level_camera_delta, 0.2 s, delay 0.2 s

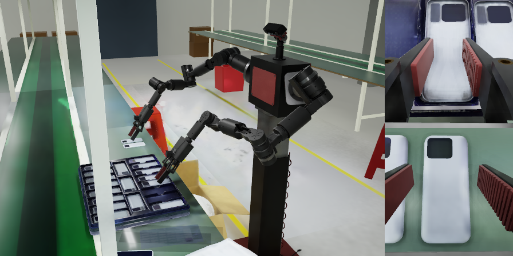R -379 842 2145, -53 82 -20, -34 0 94, 66. L -152 810 1536, -60 77 -22, -34 0 94, 31. Camera 871, 0 34 94, 100 0 0

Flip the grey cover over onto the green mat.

R499474500500500501504 L499473499500500501505
